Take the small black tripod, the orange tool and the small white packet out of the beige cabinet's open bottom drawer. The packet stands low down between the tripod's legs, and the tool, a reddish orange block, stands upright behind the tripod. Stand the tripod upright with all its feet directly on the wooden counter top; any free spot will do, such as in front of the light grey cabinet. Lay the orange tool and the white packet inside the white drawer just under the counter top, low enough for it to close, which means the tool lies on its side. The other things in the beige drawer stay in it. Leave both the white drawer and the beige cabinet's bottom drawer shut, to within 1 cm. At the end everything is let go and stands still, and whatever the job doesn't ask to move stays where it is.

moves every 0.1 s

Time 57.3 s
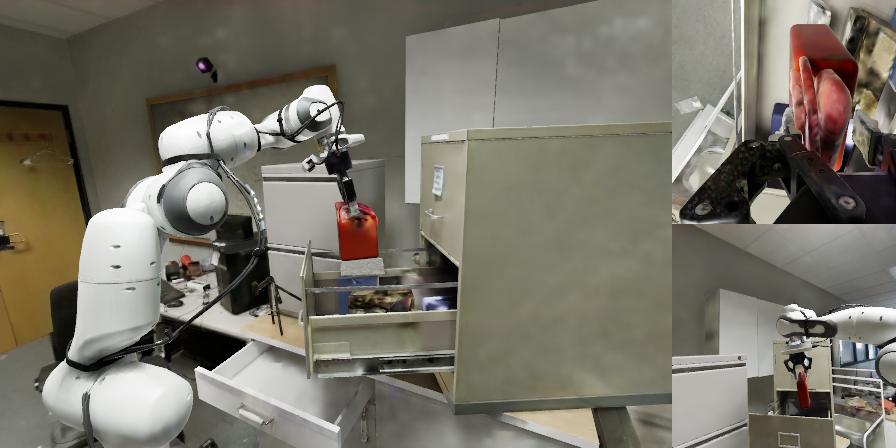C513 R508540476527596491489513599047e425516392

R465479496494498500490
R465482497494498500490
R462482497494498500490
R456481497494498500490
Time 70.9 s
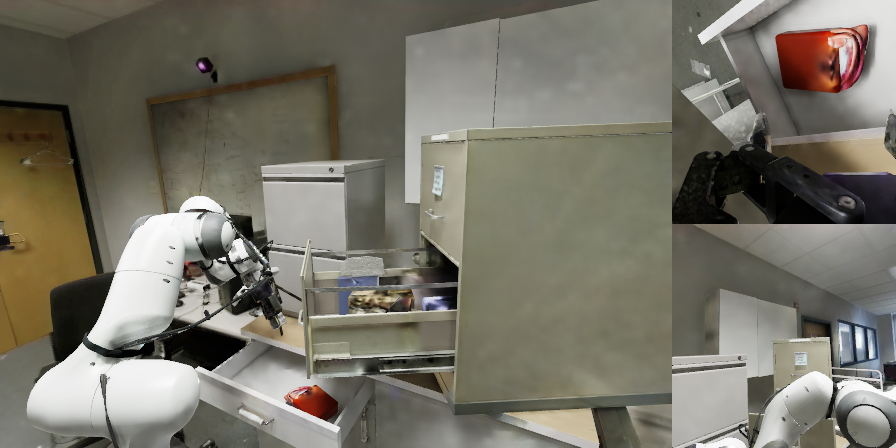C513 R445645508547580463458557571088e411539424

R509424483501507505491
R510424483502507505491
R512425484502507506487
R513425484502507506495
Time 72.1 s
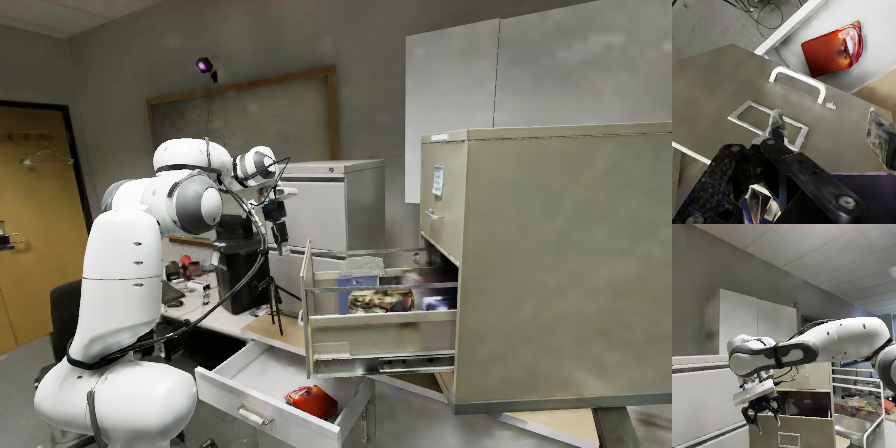C513 R456575497519594473469532590066e416518400

R546443483507510510500
R556453481508511511500
R559475482507510510500
R558492484506509509500
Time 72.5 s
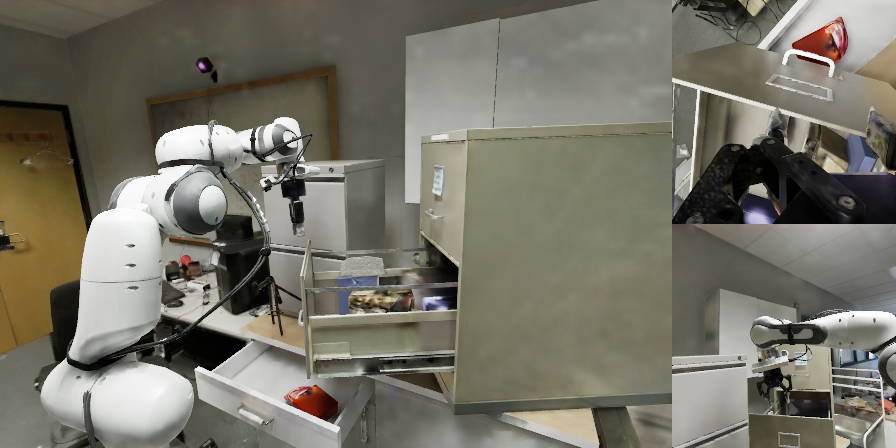C513 R470560491507598482477519595066e421517396

R554505486504508508500
R540509492502505505500
R540514495502504504500
R541520496503504504500
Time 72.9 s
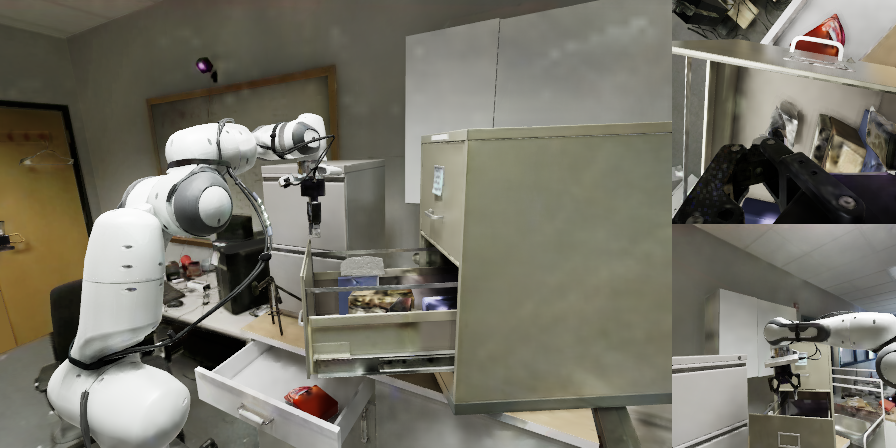C513 R481560486499599487482513598066e425517395

R547525495503505505500
R541524495502504504500
R542528494502504504500
R540532494502504503500
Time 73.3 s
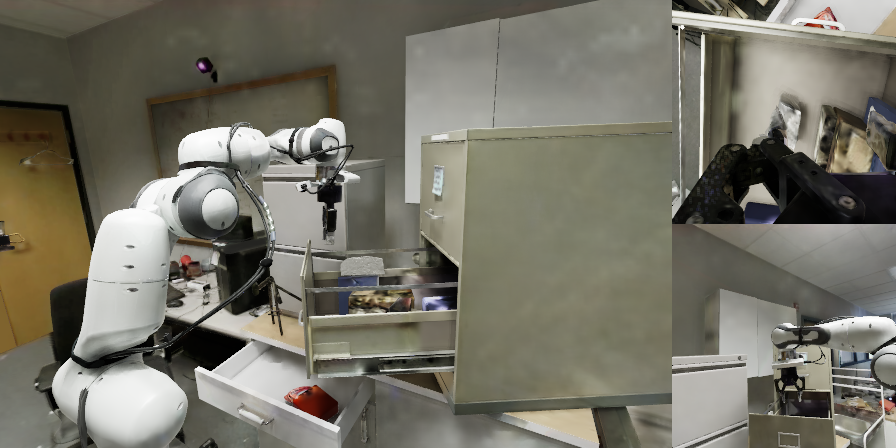C513 R491565484493599491487508599066e429518395

R542536493502504504500
R535532494501503503500
R536535493501503503500
R536538494501503503500
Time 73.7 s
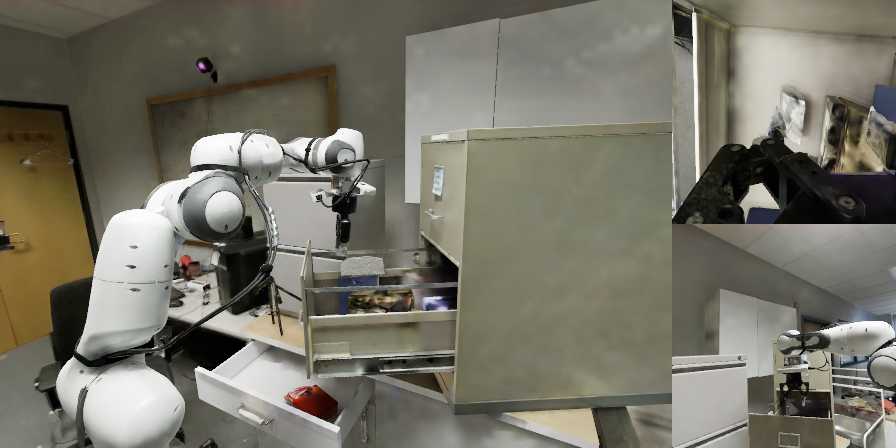C513 R500572482489599494491505600066e433519395

R537542493501503503500
R532536494501502502500
R533538493501502502500
R533539493501503502500
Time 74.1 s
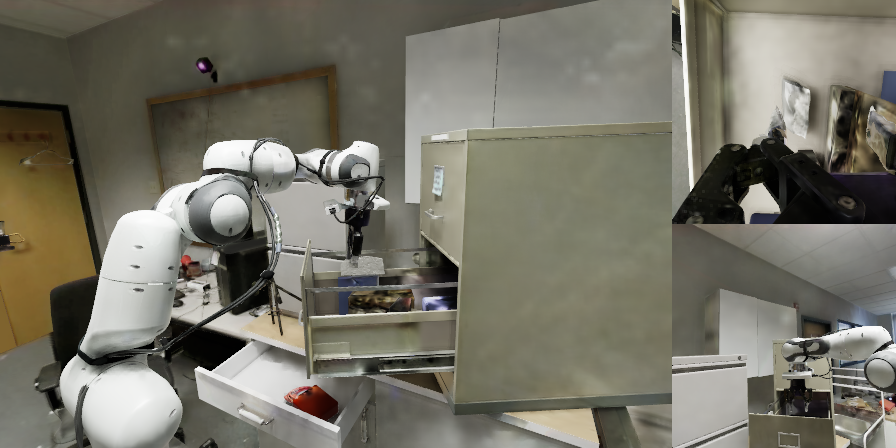C513 R508581480486599497495502600066e436521395

R535543492501503503500
R531537493500502502500
R524542494500501502500
R518542496
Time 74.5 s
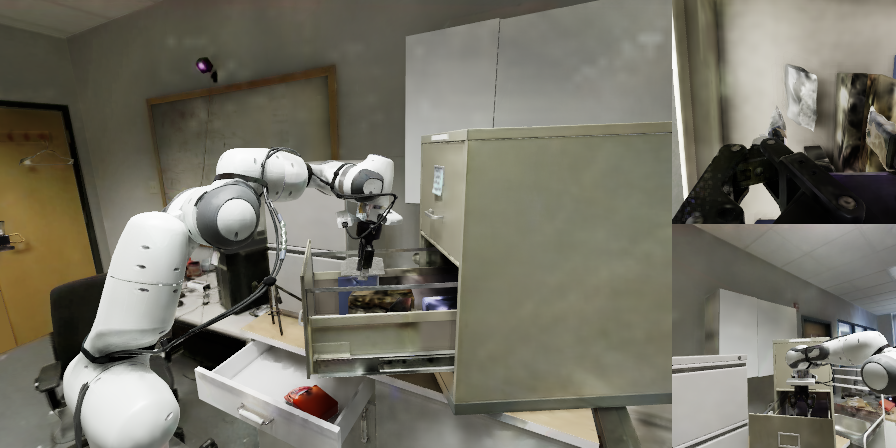C513 R515591478483599500498500600066e440523396

R513543497
R511540497499500500500
R509532496
R508527496
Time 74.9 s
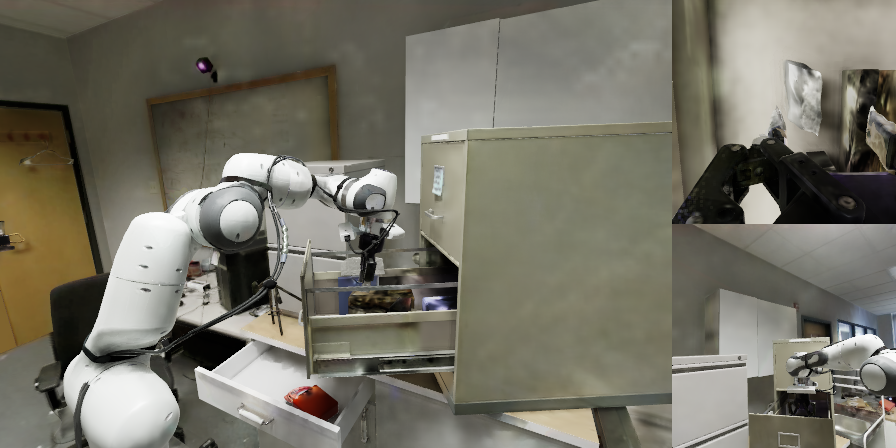C513 R516600478482598500499500600066e440524396

R507524496
R506522496
R506521496
R505520497
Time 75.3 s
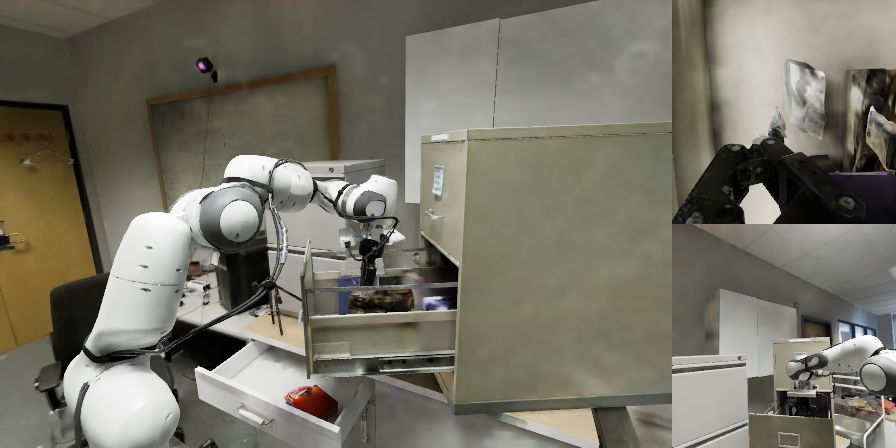C513 R516603478482598500500499600066e440524396

R505519497
R504519497
R504517498
R504514498
